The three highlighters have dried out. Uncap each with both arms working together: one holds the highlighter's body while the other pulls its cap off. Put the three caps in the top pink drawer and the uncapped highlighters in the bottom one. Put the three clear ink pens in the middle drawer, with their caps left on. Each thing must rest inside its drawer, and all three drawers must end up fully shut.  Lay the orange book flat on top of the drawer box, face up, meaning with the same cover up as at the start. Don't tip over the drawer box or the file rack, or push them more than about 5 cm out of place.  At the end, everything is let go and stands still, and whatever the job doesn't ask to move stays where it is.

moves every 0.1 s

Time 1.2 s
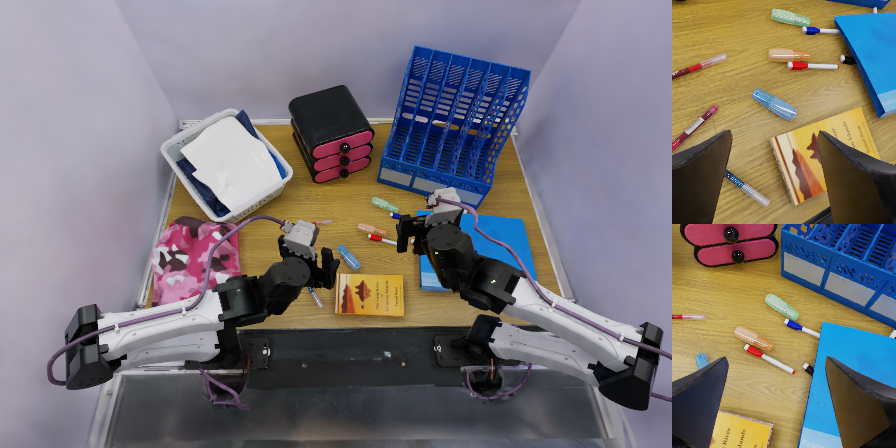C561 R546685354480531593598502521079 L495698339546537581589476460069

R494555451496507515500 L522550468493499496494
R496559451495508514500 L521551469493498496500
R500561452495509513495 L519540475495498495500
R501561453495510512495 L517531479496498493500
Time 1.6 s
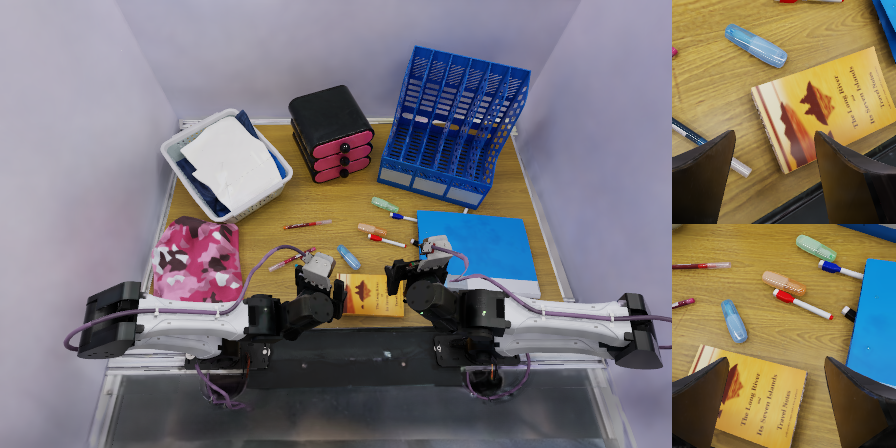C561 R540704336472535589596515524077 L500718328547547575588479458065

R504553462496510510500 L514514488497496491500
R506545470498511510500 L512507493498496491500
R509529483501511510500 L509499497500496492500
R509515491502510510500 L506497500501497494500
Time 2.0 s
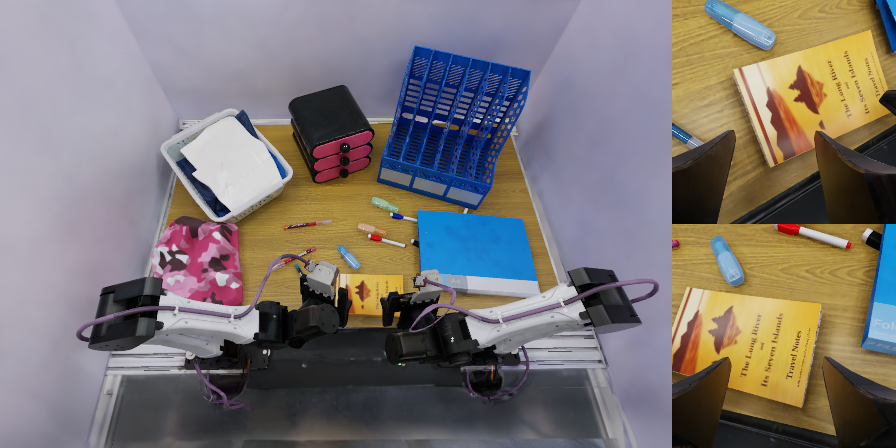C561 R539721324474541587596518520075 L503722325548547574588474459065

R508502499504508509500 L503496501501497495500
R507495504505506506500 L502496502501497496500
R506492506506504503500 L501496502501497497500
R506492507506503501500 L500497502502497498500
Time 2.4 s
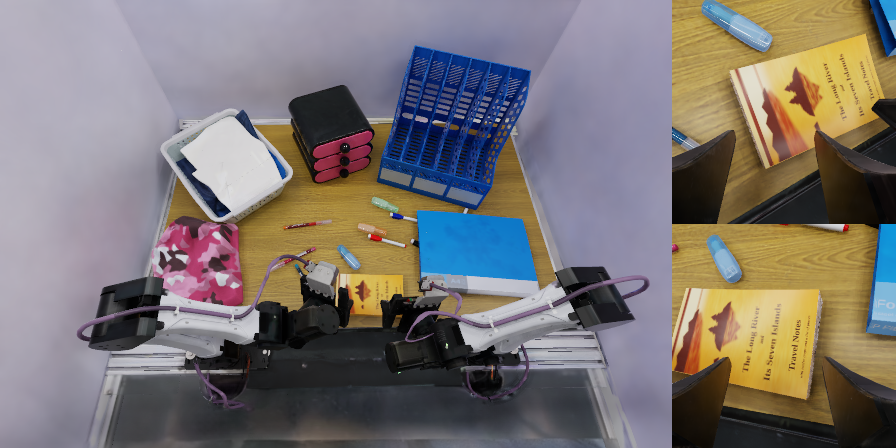C561 R539723323475541588595526515075 L504721325548546574588472460065

R506492506506502500500 L500497501502498498500
R506492506506501499500 L500498501
R505493505506501499500
R503495504504500499500
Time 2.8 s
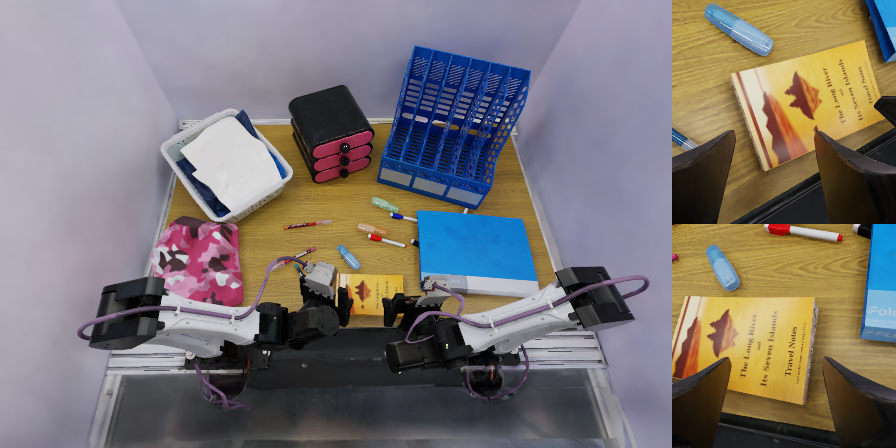C561 R541721324477538590596525514075 L504721325548544576588472461065

R501496502
hold
hold
hold
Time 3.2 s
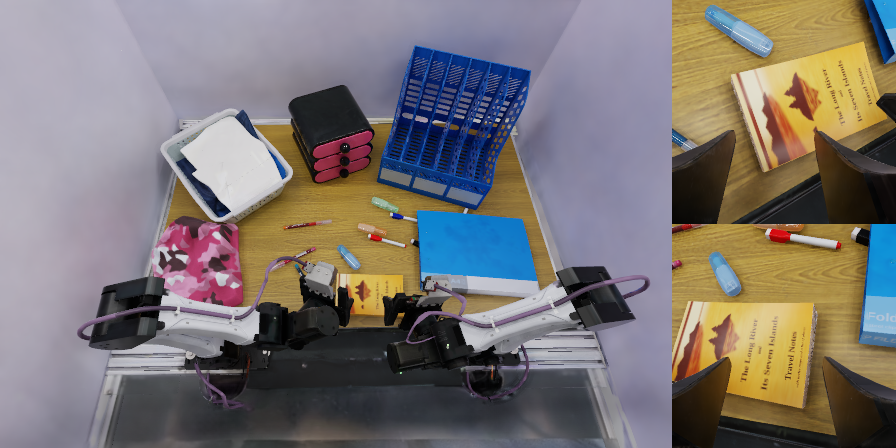C561 R541720325477536590596526515075 L504721325548544576588472461065

hold
hold
R498509500 L502508499
R497517500 L504516499
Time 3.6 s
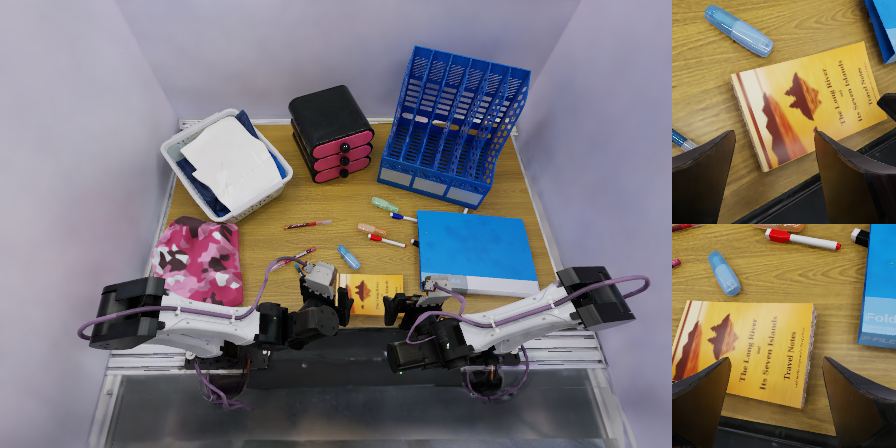C561 R541721325477536590596524515075 L504722325548544576588472461065

R496530500 L505528499
R494537499 L506534499
R493533498499501503500 L507526499
R491525498498501506500 L509515500499500495500
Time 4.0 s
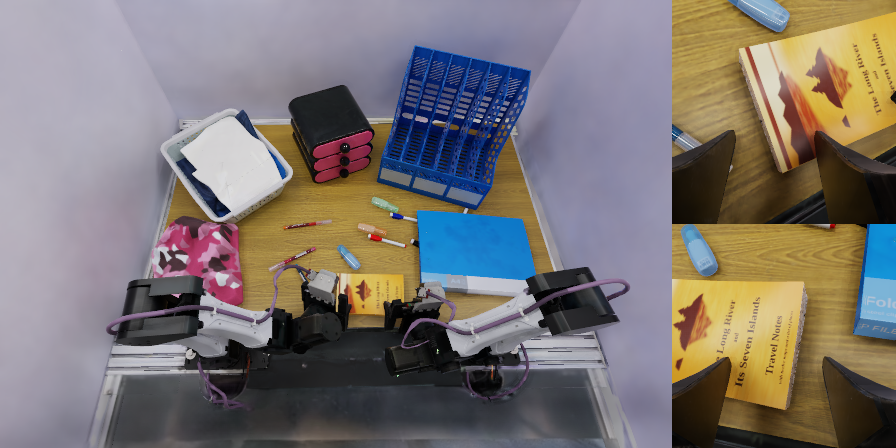C561 R542731325478536591597517516075 L503732325546546576589475462065

R489512498498501508500 L509504499499501494500
R491506498497501508500 L505503499
R495505498497501505500 L502503498
R497505498497501503500 L501503498
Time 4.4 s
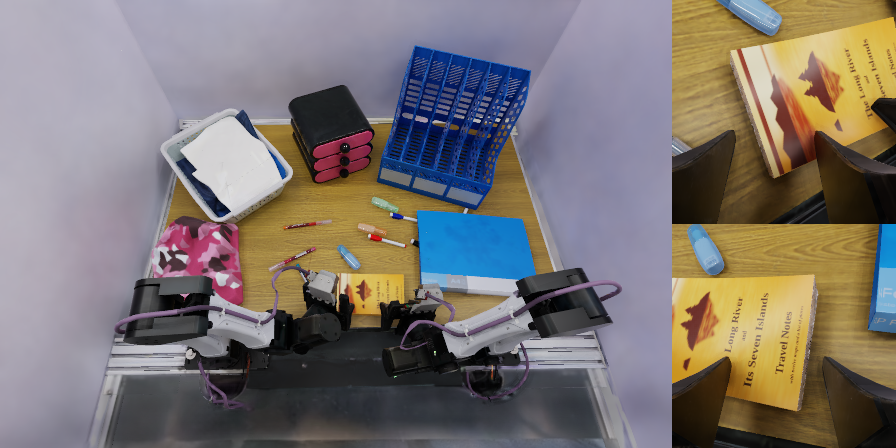C561 R540732325477535591596522516075 L505733325547543577588471462065

R498505499497500502500 L501503498
R498505499498500502500 L501503498
R499504499498500502500 L501503498
R499503498 L501503498
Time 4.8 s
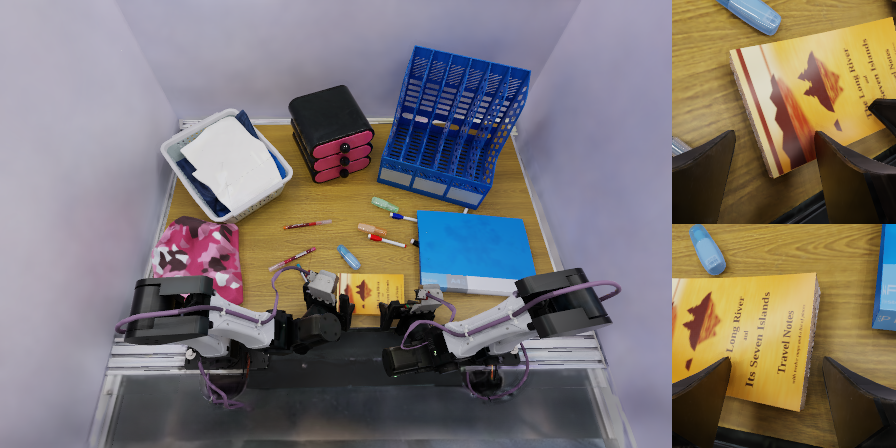C561 R540733325476535591596524516075 L505733325548543576588471462065

R500503499 L500503499
R500503499 L500502499
R501503499 L500502499
R501503499 L499502499
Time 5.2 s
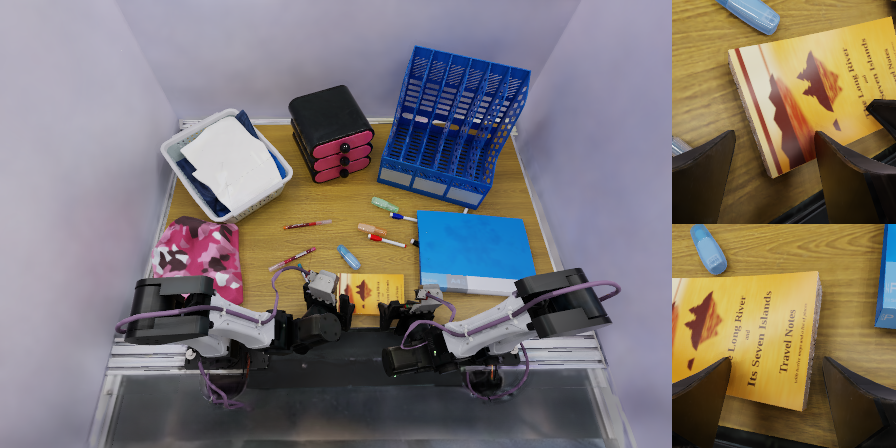C561 R539733324476535590595525516075 L505733325548543576588471462065

R502502499 L499502500
R502502499 L499502500
R502502499 L499502499
R501502499 L500502498
R501502499 L500502498
R501502499 L500502499
R501502499 L499502500
R491502500 L509502499
R482502500 L519502498
R475501497 L525502494
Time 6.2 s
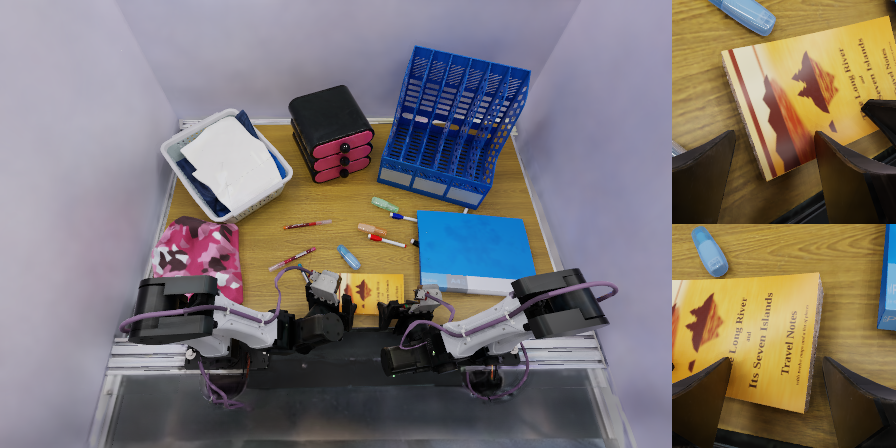C561 R538733325477534591596525515075 L508733325548543577588472461065

R470500493 L527499491
R473492492497499500500 L519493490
R473486490494498502500 L520485488498502500500
R474472490492497504500 L520470487497503500500
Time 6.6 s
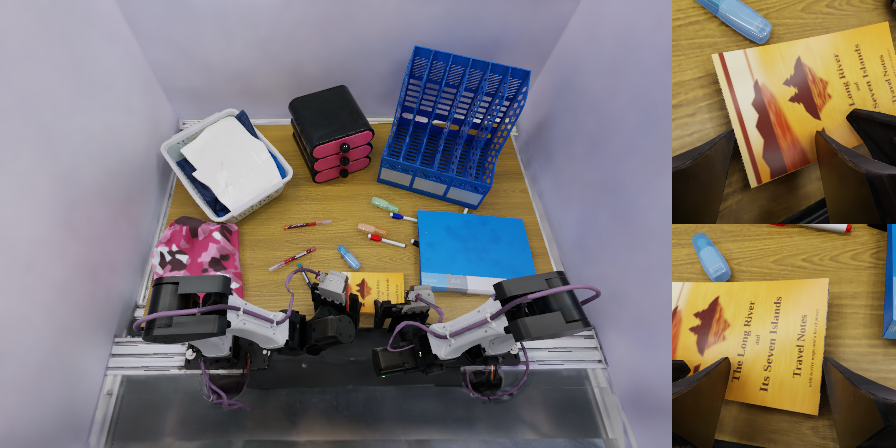C561 R537732326481532593598517514076 L509732326542544579591476465066

R475458491493495506500 L519457487498503498500
R476439492496492508500 L519437486499499495500
R477421497502490510500 L519419490502494491500
R478407502506489511500 L519406492504490490500
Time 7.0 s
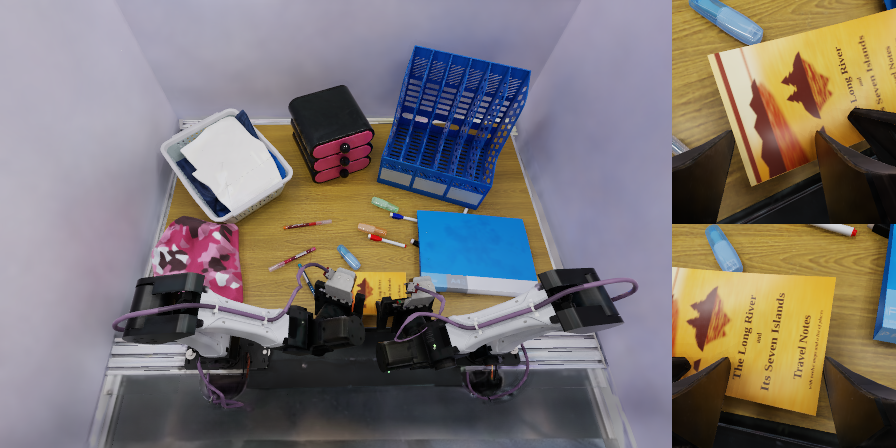C561 R537725323477541588597515518076 L510725323539549578592483464066

R477400503507488512500 L518400493505487488500
R475396504507488513500 L517397494505486486500
R475394503507487514500 L516395495505485484500
R474396510506487514500 L515398504506485483500
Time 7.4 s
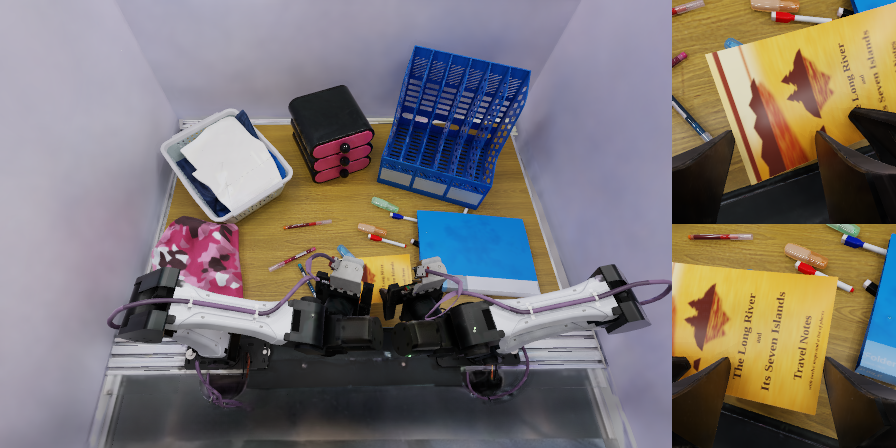C561 R536700326466536587594513531076 L510699322527547584596491474066

R474399517505486514500 L516402512507485482500
R470413531504486514500 L513416527507487481500
R465424540504485514500 L509428542508487481500
R460441546505484514500 L504445556509489482500
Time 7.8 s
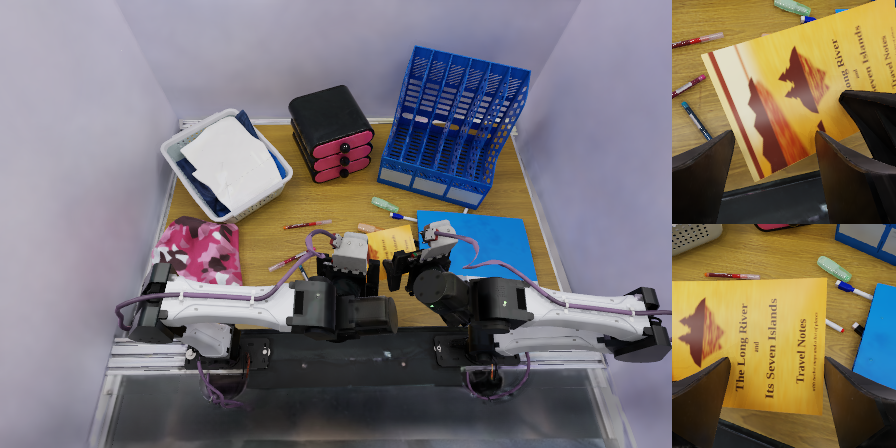C561 R537684335465535587593514533076 L511684326521546586598488482066

R458449548506483514500 L501454563509492485500
R457453551508483514500 L501459563509496485500
R457455552509483514500 L501463563509498486500
R458454554510484514500 L503467563509499487500
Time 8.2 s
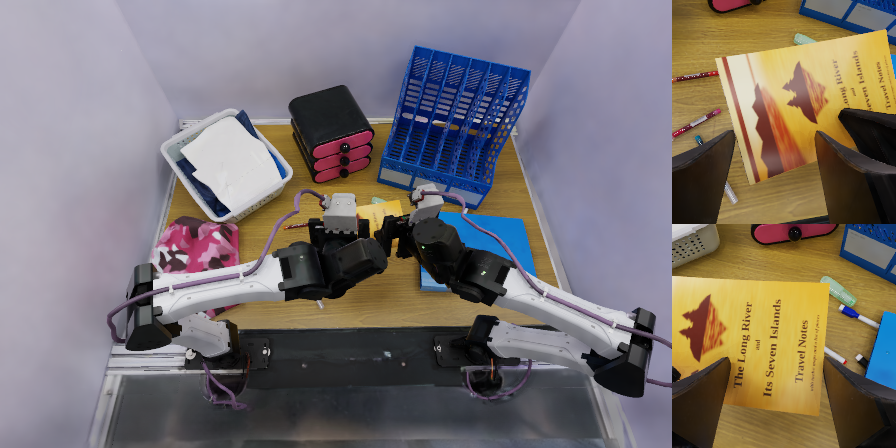C561 R532685355462541583593516534075 L506680347514545588599486492065

R459450556512485514500 L505467563510500488500
R460447557514485514500 L507467563510501488500
R464443561516488514500 L504471563510501490500
R472447565516491512500 L500479564509500494500
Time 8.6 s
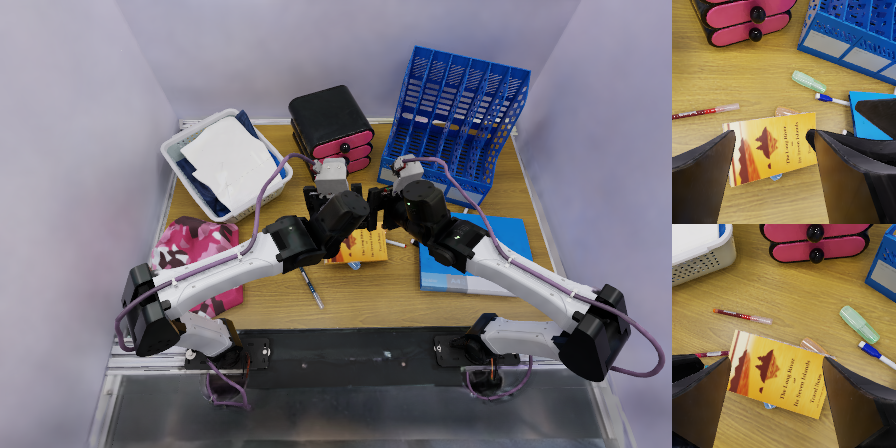C561 R524685369453541578588521542075 L505677363516542589598479493065

R476450566515493511500 L498481565508500496500
R476451566515493510500 L498478565509500496500
R478451567516494509500 L498471565510499495500
R478451567516495508500 L498464566511499494500
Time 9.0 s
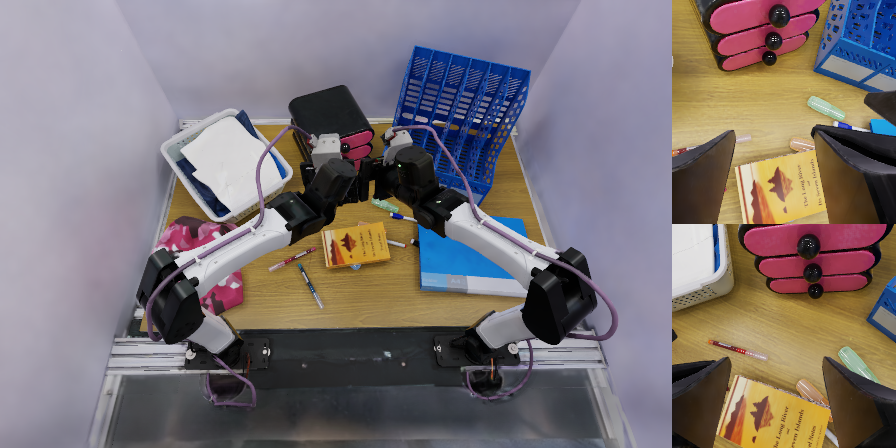C561 R519685390449540576586523545075 L501682384513544589598482495065

R479451567517495508500 L498463566511499493500
R479451567516495508500 L498464567511499493500
R479452566516494507500 L498465567512500494500
R479453566516494507500 L498465567512500494500
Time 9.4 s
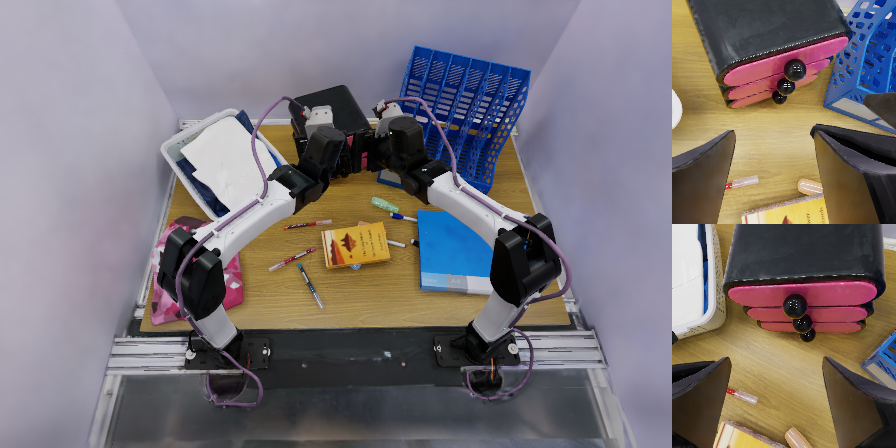C561 R515684410447538576585524547075 L497681403510544589598481498064

R479454565515494506500 L498466566512500495500
R480456563514495506500 L498467565511500495500
R481457562513495505500 L497468565511499496500
R483460558512495504500 L497470561510500496500
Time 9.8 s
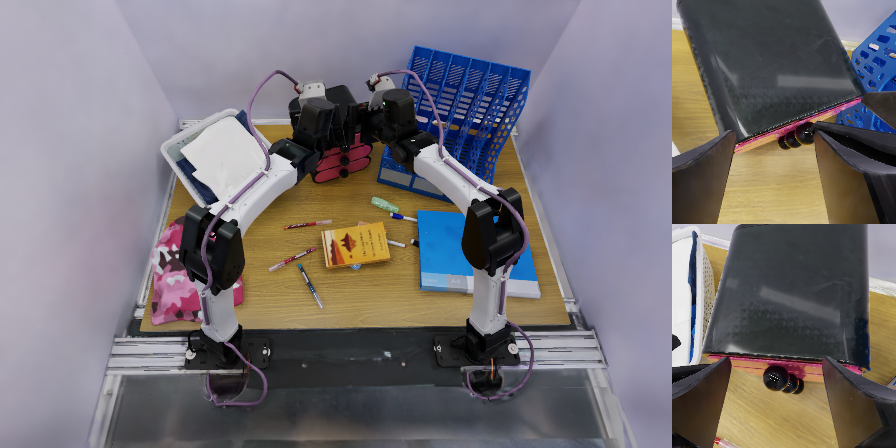C561 R511683431445534577584525549075 L493680423509541591598479500064

R484463555512495504500 L497472558510500497500
R486477538511495503500 L498486541508500498500
R490490524510495503500 L499499526507500499500
R494498510509496502500 L501507512506501499500
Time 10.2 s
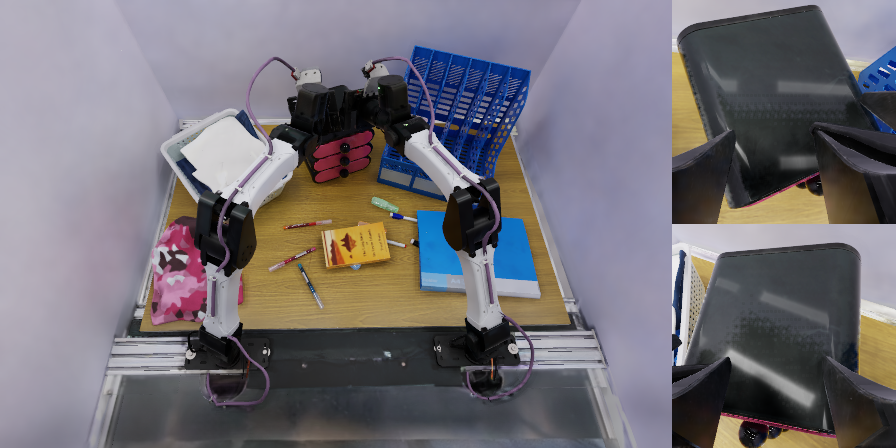C561 R509685442444533576583525550074 L491682435509541591598479500064

R495495507510496503500 L501506508508500498500
R499492508508499507500 L498502507508498493500
R502495507503500510500 L493495507508495488500
R503493505498502513500 L492493505505493483500
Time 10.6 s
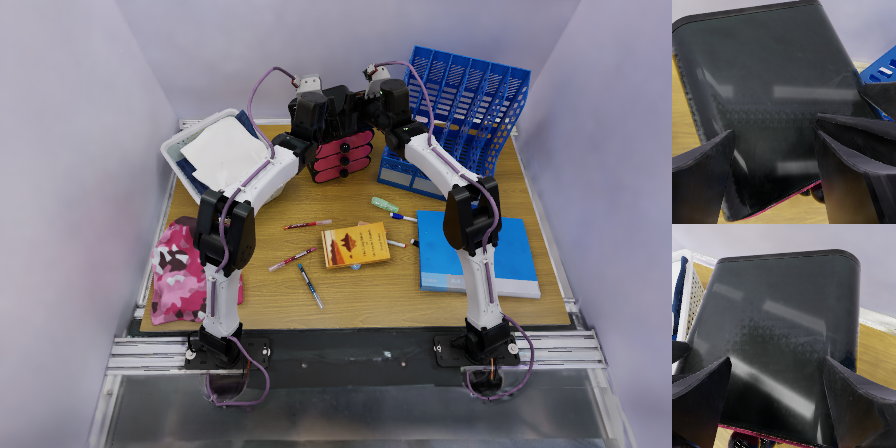C561 R509687445441527576581526553074 L492687436511537592597475498064

R501492503494502514500 L494492503502493480500
R506493504495502511500 L488494500501494484500
R512494507497501508500 L482495495500495489500
R516491508500501505500 L480493492502496494500
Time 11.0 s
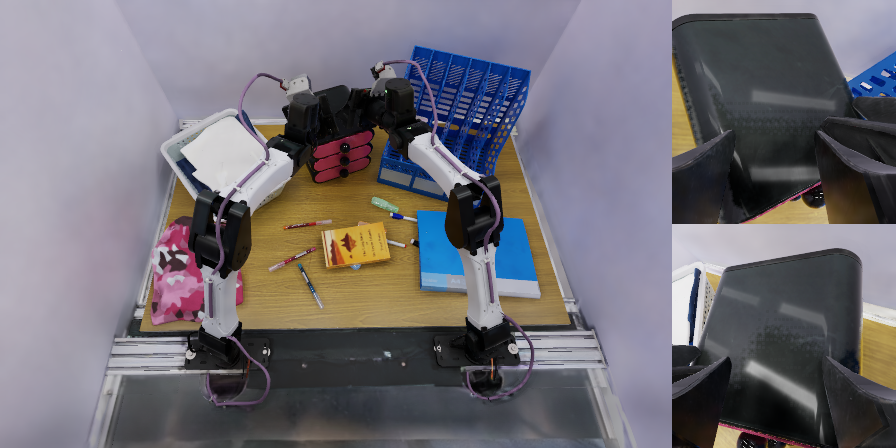C561 R510686445440526576578536550074 L490686436513534593593463500064

R519488509503501504500 L477489491502496498500
R515484508506501503500 L477485492504496500500
R510479506508501503500 L478480493506496501500
R504474505509500503500 L483476494507496500500
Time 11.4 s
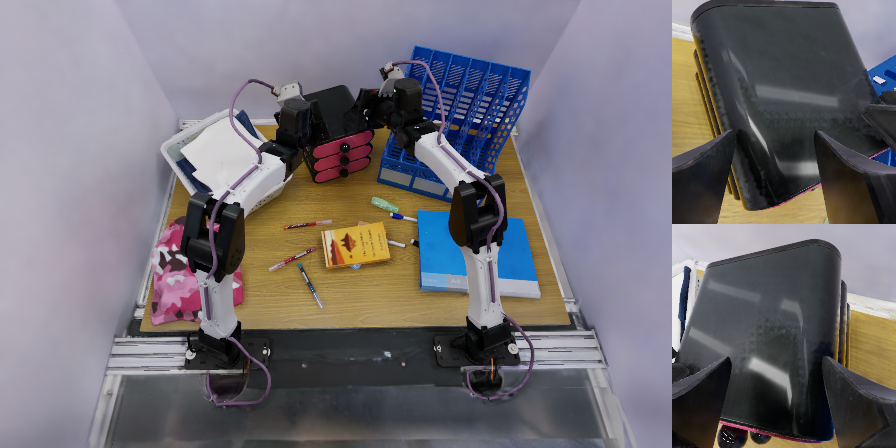C561 R515688446440528575579539548074 L485689434512536592593463502064

R500471504510500503500 L489470497508497499500
R500470504510500503500 L492463501510497499500
R500470504510500503500 L492461502510497499500
R500470504510500503500 L492461502510497499500
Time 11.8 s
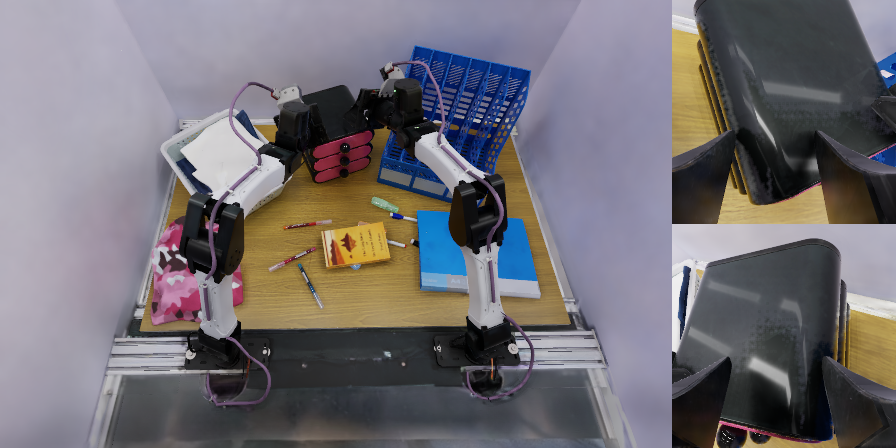C561 R515688446440527575578539548074 L484691432512538592593464503064

R500470504510500503500 L492461502510497498500
R500471504510500503500 L493463502510497498500
R501474503508501502500 L494470503508497499500
R501478502507501502500 L496483504506497499500
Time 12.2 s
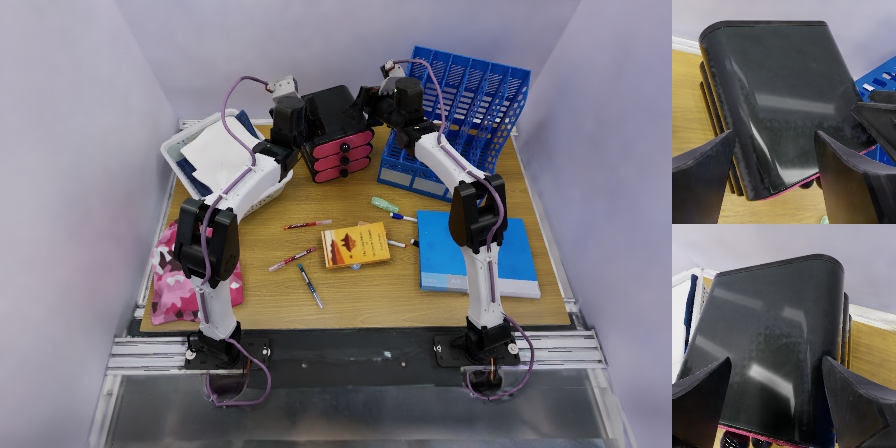C561 R515686447439523576577538551074 L483682432512531594592462501064

R502482501505501501500 L498496504502498500500
R502485500503501501500 L499503503
R502488499 L500504502
R502492499 L500504502
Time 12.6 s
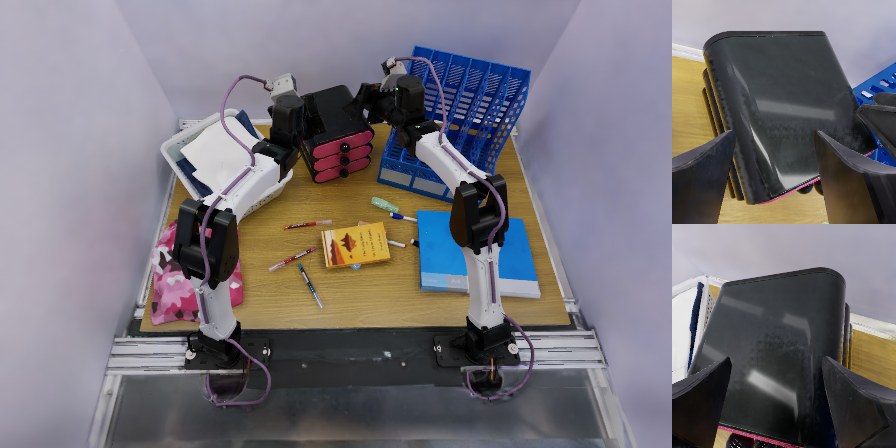C561 R515682447439520577577537552074 L483680432511529595592462501064

R502497500 L501504502
R502501501 L501504502
R501504501 L501504502
R501504501 L501504502
R501504501 L501504502
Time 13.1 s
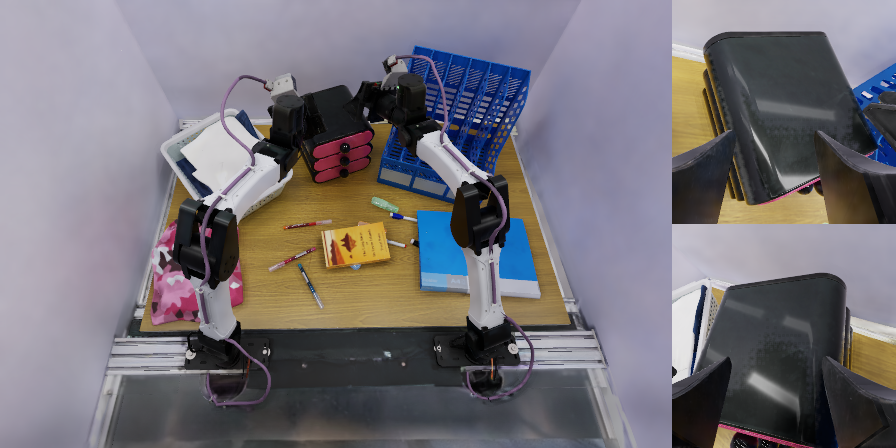C561 R515680447439519577577537552074 L483680433511529595592462501064

R501504501 L501504501
R500504501 L501504501
R500504501 L501503500
R500504500
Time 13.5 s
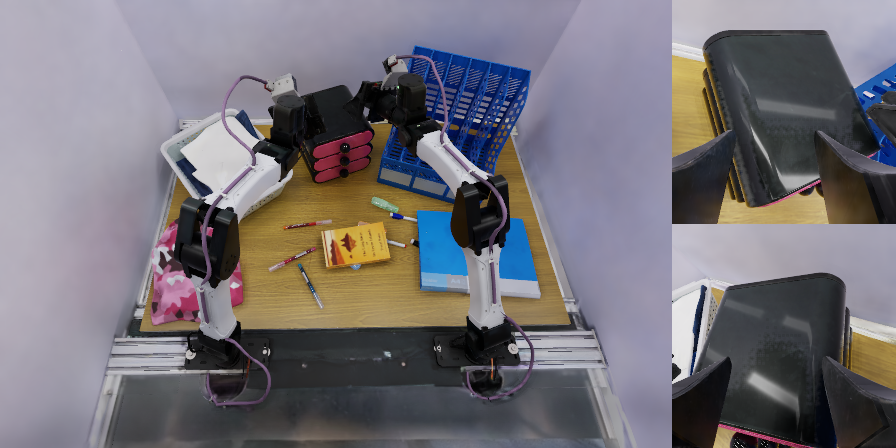C561 R515680447439519577577537552074 L483681433510530595592462502064

R500504500
R500503500
R500503501
R500503501
R500502501
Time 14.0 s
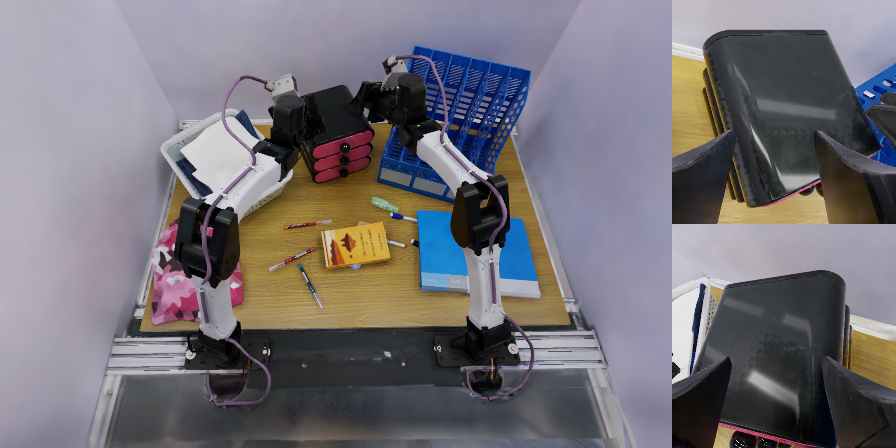C561 R515681447439519577577537552074 L483681433510530595592462502064

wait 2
R502494496 L502493494
R504487490 L504486488
R508478471500500499500 L509481468499502501500
R513468452500500498500 L511475449499503501500
R517466429500499497500 L514480425498506502500
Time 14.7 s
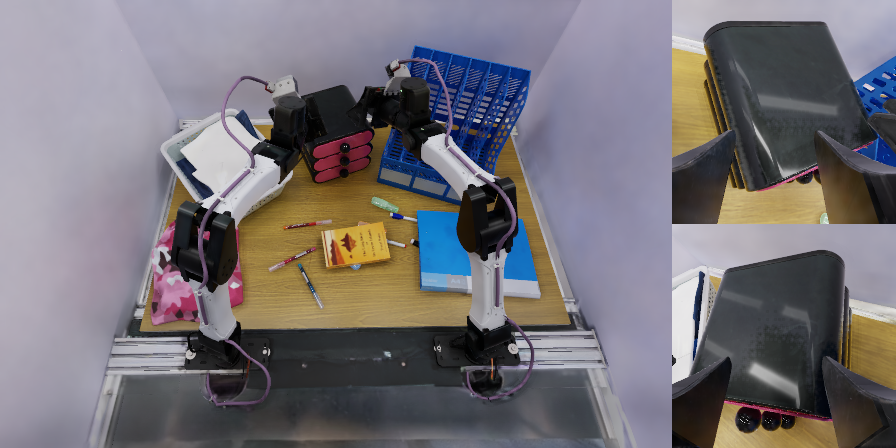C561 R518680439440524576578538549074 L484679427512531594593463501064

R516463417502498497500 L516491408497508503500
R515477411502498495500 L514512405495509504500
R513495411500498494500 L511530409493508505500
R510520414498498493500 L510547415492508505500
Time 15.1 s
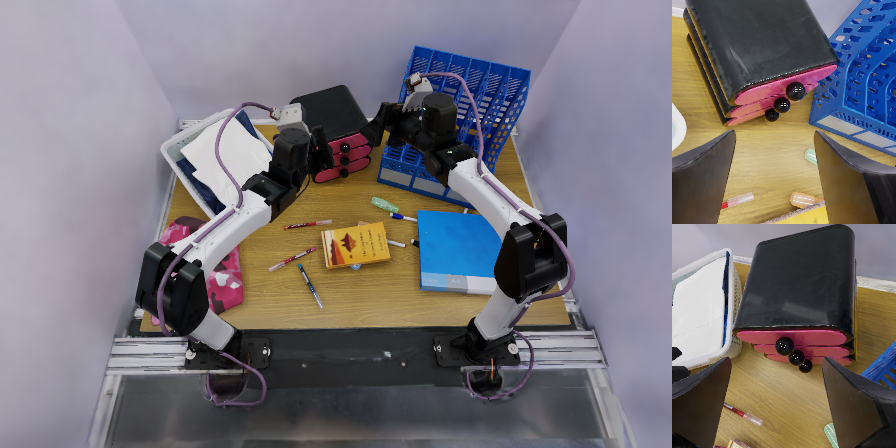C561 R525670413440524576579536550074 L490678399521533592593465491064

R510537418497498492500 L509556419493507506500
R511554427497498493500 L507562425494506504500
R510560435499498493500 L507562431496505503500
R509563442501498495494 L507559438498504500500
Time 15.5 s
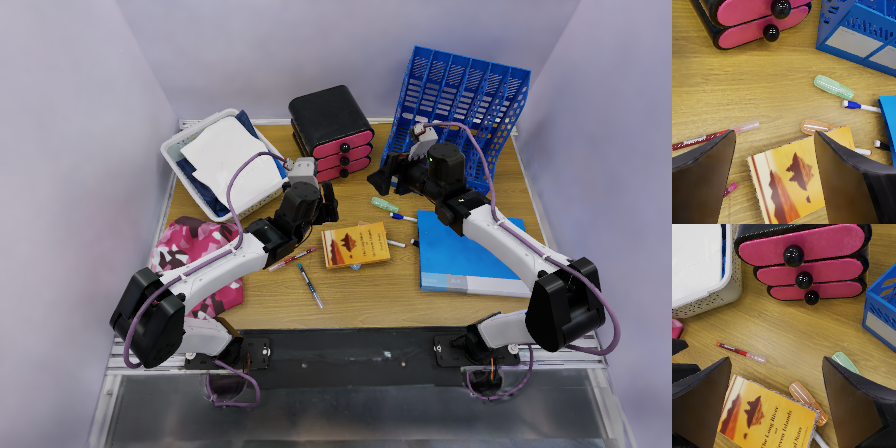C561 R529687388441534573580534549074 L493698375528543586595472484064

R507563445502499495494 L507556442499504499500
R507559448504499497493 L506547451500502498500
R506555451505499497500 L505538459501501497500
R506545460506499498500 L503523473502499496500
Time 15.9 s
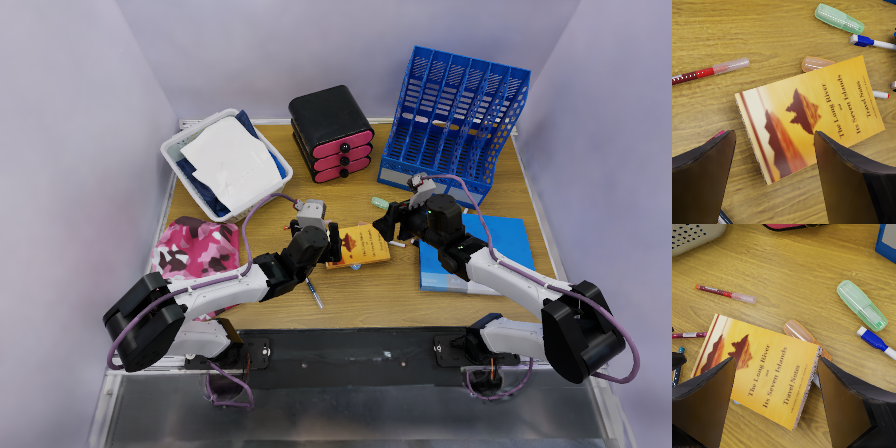C561 R533708369442540571581531549067 L496714359532547582594474478064

R504537467506500499500 L500515481502498496500
R502523479506500500500 L497507490502497497500
R501514486505500501500 L496505494501497497500
R500504494505500501500 L495505495501497498500
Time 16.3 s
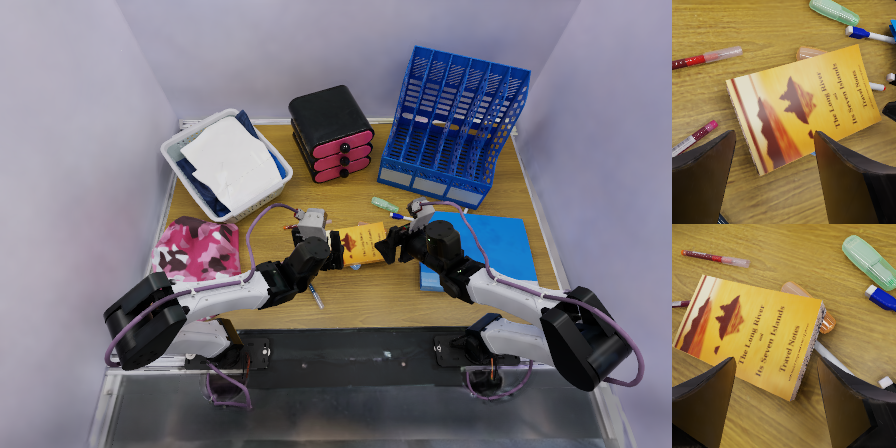C561 R534717362442540571582529550066 L498716357533545583594473478064

R499500497504500502500 L494505495
R499501497503500501500 L494507495
R499503496 L494507494
R499505495 L495506495
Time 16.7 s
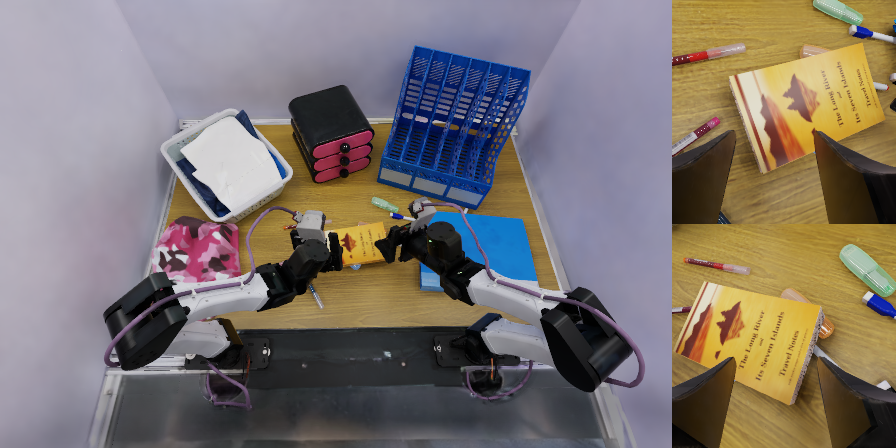C561 R534716363442537573582528550066 L497717356532545584594472479064

R499505495 L497501497
R499504496
R500501498
hold
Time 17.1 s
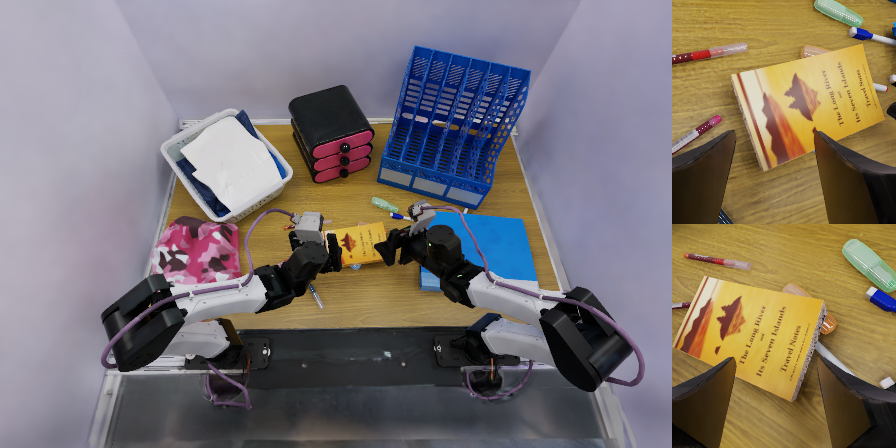C561 R534717361442537573581528551066 L496716355532544584594471480064

L500502500
L500502500
hold
L500502500
L500502500
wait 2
R498509499 L502510500499501501500
R497517498 L503517501499502501500
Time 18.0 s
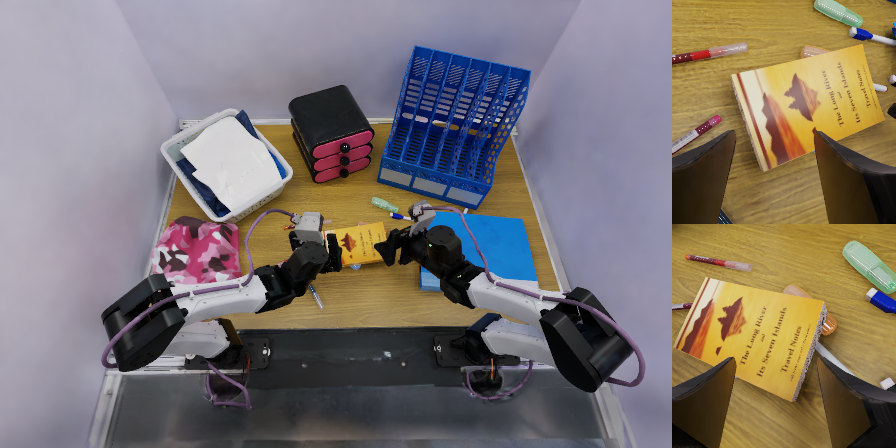C561 R534718361442536573581528551066 L496717356532544584594471480064

R496529498500501500500 L503529501
R497536500 L504535501500503500500
R497527503 L505528502
R497513507504502503500 L506517503502502497500
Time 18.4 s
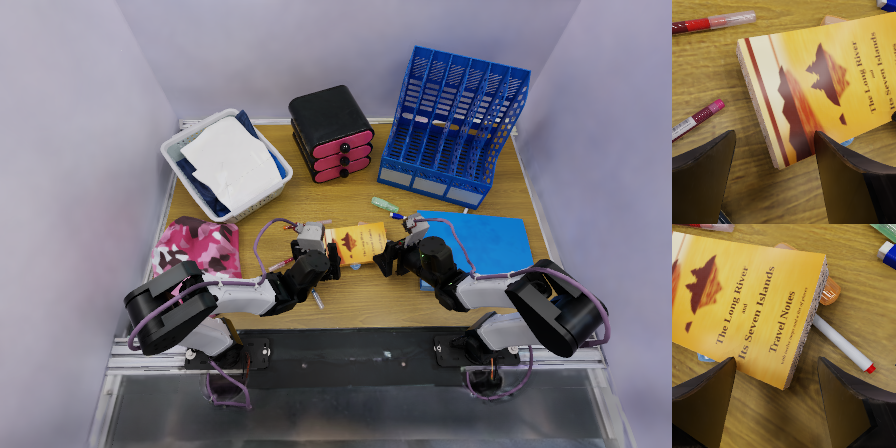C561 R534730359443541571582528550066 L496729355531546583594473480064

R496497509505502504500 L507502505502502496500
R498499505503501502500 L503502503
R491501501 L511501503
R482502499 L520501503
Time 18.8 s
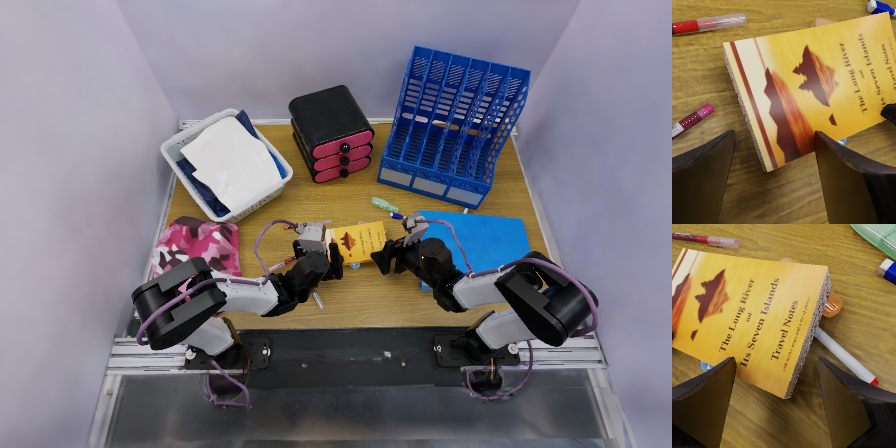C561 R533729360442536573582528551066 L497729355533544583593470479064

R477502494 L525501501
R477502494 L528500497
R480493497 L522492497
R478484497 L524484496498503500500
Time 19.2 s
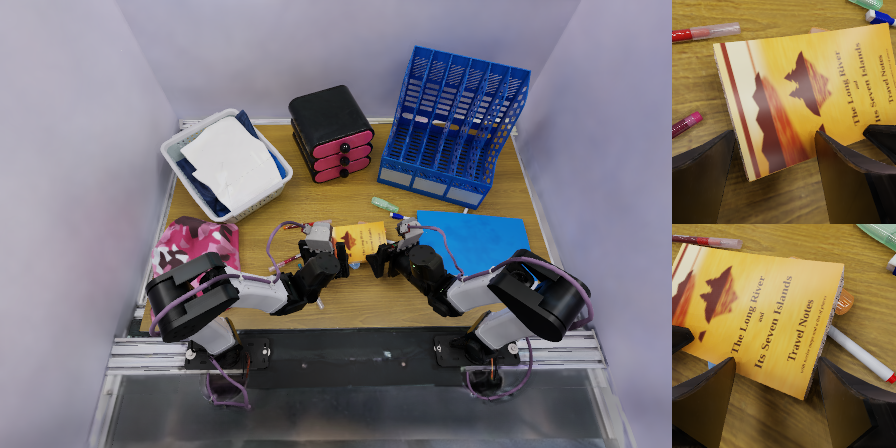C561 R530730359447536577585525546067 L500729357528543586595474482065

R478471502497496502500 L522471500497505499500
R477458507498494503500 L520458504498505497500
R474441520500494505500 L516442516499505495500
R472429531502493507500 L513430528501505494500
